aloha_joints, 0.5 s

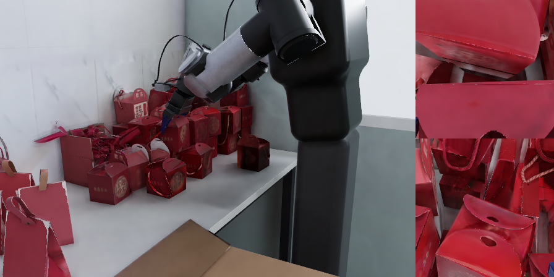R joints -10 -8 -8 -138 -13 87 -93, 440 -240 244, 81 8 -58, 12 -99 4, 103. L joints -67 9 -43 -74 20 93 24, 501 -13 165, 50 8 -86, 14 -99 -1, 99. Camera -323 1074 483, 50 -83 -25, -85 -52 0
[-1.163, 0.164, -0.758, -1.285, 0.342, 1.624, 0.414, 0.96, -0.180, -0.148, -0.136, -2.416, -0.235, 1.513, -1.630, 1.00]

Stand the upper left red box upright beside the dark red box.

[-1.205, 0.197, -0.829, -1.282, 0.411, 1.603, 0.355, 0.79, -0.180, -0.148, -0.136, -2.416, -0.235, 1.513, -1.630, 1.00]
